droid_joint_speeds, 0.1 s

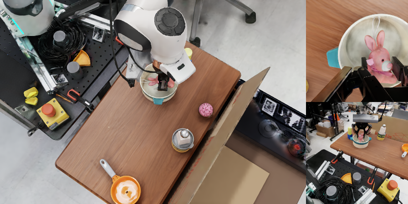R joints 7 17 2 -133 -2 150 -22, 514 81 63, -1 0 -100, -53 85 0, 44. Camera 733 -250 1041, -19 24 -95, 78 62 0

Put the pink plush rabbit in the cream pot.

[0.00, 0.10, -0.01, -0.02, -0.01, 0.13, 0.01, 0.96]
